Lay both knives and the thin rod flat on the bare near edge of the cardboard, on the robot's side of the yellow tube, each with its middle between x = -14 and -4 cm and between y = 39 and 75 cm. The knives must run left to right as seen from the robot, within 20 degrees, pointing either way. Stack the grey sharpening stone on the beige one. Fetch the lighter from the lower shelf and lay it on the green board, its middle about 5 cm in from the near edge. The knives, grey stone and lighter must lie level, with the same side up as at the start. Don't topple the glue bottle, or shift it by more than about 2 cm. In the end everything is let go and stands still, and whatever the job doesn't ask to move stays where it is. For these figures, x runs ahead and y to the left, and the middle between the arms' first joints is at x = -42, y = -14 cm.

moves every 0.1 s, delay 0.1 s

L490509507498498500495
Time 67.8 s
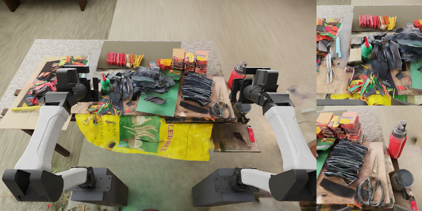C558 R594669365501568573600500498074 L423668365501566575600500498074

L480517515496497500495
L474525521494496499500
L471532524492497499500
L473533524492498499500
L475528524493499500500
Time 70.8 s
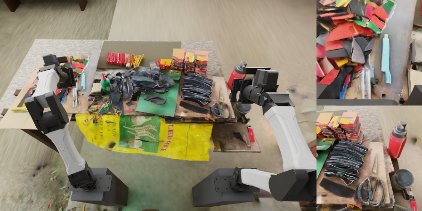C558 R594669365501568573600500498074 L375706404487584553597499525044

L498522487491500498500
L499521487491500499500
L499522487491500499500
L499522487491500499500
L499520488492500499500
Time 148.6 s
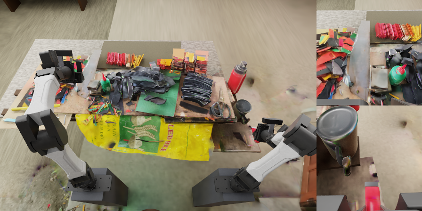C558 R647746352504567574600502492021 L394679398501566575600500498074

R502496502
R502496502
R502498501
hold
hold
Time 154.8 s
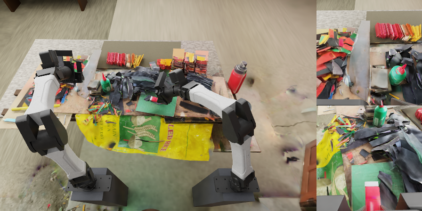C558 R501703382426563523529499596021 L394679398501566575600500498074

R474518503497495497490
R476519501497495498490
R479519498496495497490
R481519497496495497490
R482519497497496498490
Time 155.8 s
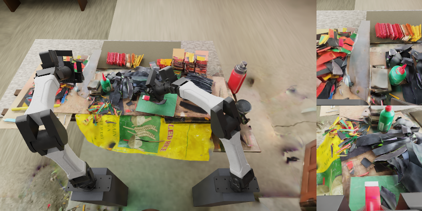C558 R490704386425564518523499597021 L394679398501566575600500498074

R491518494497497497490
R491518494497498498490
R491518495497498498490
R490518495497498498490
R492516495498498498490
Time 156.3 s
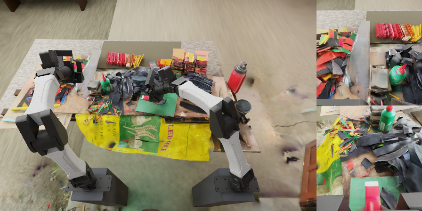C558 R490705386425564517522500598021 L394679398501566575600500498074

R495511496
R499503498
R501498502
R501497503
R501497503
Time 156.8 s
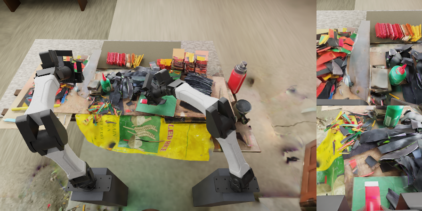C558 R487709384426566514520502598021 L394679398501566575600500498074

R501497503
R501497503
R501497503
R500497502
R500497502
R500498502
R500498502
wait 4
R500506500
R499512499
R499514499
R500519498
R502522497
R503524497
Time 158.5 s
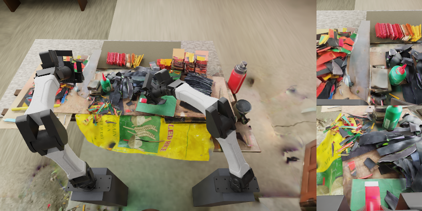C558 R487710385425565515520500598021 L394679398501566575600500498074

R503521498
R502521498
R502523498
R503526497
R503525497497500498490
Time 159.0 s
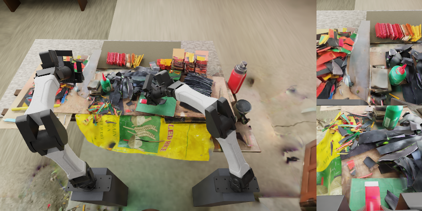C558 R487711385425564515520499598021 L394679398501566575600500498074

R503524496497500498490
R503522496497500498490
R503519496
R503518496
R503518496
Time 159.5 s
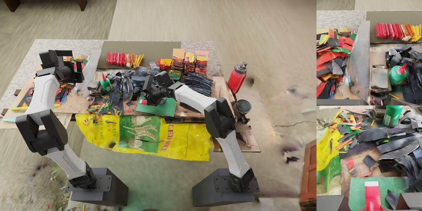C558 R487713385425564515520500598021 L394679398501566575600500498074

R503517496
R502514496
R501507498
hold
R500498501
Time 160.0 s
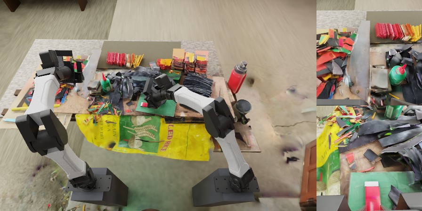C558 R487718384426566514519502598021 L394679398501566575600500498074

R499498500
R499498500
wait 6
R500498500500500500519
R500498500500500500519
R500499500500500500518
hold
hold
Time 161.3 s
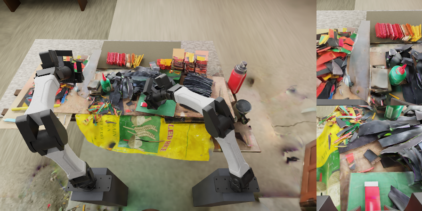C558 R487718384426566514519501598040 L394679398501566575600500498074

hold
R500494500
R500488500
R500480500
R500471500
R500461500
R501454499
R514450495500500500517
R528447490500500500517
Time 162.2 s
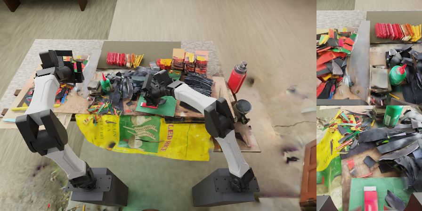C558 R486711385426565514519501598044 L394679398501566575600500498074

R543445484499500499525
R556440485500500500515
R557439487501501500508
R553443486
R534462485
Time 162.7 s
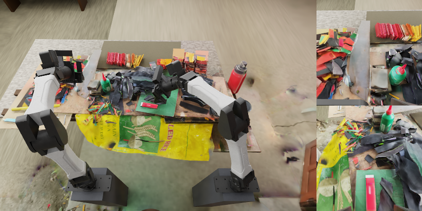C558 R499695383425565515520501598074 L394679398501566575600500498074

R519480484498498498500
R510493485497498498500
R508497488497498498500
R506495490498499499500
R505495491
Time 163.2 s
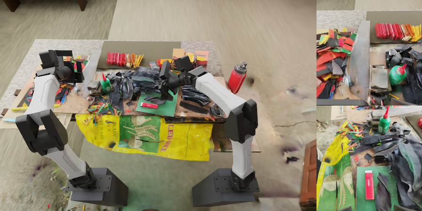C558 R506686382425565515520500598074 L394679398501566575600500498074

R504494492
R504493494
R502492496
R501493499
R500497500
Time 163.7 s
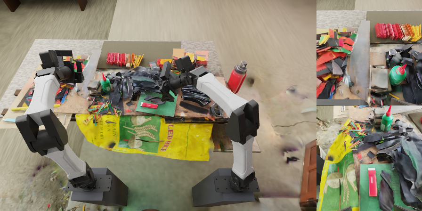C558 R508685380426566514520502598074 L394679398501566575600500498074

hold
R499503501
R499502501
hold
R500501502
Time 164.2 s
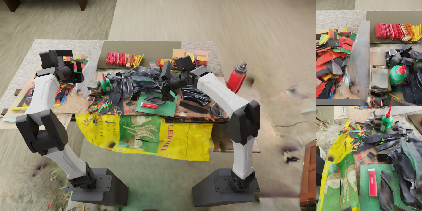C558 R508684380426565514520501598074 L394679398501566575600500498074

R500501502
hold
hold
hold
hold
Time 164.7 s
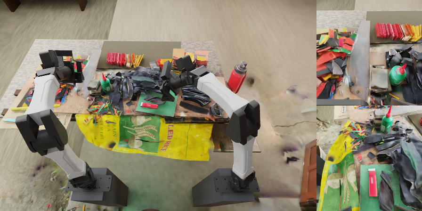C558 R508684380426565514520501598074 L394679398501566575600500498074

hold
hold
hold
hold
hold
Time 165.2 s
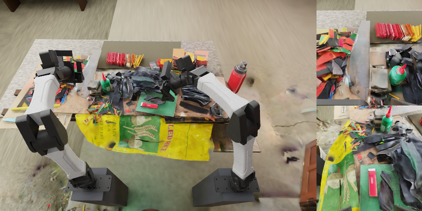C558 R508684380426565514520501598074 L394679398501566575600500498074

done
